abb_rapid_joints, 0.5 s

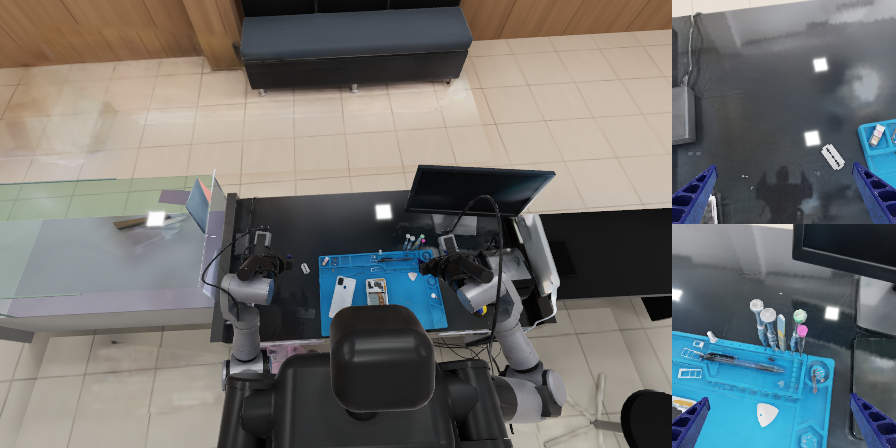R joints -3 -49 -8 -131 -49 73 -75, 407 -296 192, 67 19 -72, 23 -97 -5, 97. L joints -19 16 9 -131 19 100 86, 437 235 201, 66 -9 -74, -14 -99 1, 97. Camera 30 36 1225, 45 -1 -89, -5 -100 -1
T_ROB_R: MoveAbsJ [-2.7,-49.5,-8.2,-130.8,-48.6,73.4,-74.7], vmax, fine, tool0;
T_ROB_R: g_MoveTo 96.6;
T_ROB_L: MoveAbsJ [-19.3,15.7,8.9,-131.3,18.5,100.4,86.4], vmax, fine, tool0;
T_ROB_L: g_MoveTo 96.8;

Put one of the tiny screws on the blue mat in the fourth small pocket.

T_ROB_R: MoveAbsJ [-24.7,-50.6,11.7,-128.9,-52.3,103.5,-49.2], vmax, fine, tool0;
T_ROB_R: g_MoveTo 79.2;
T_ROB_L: MoveAbsJ [-40.6,36.7,-5.2,-93.1,39.2,109.3,71.0], vmax, fine, tool0;
T_ROB_L: g_MoveTo 78.6;
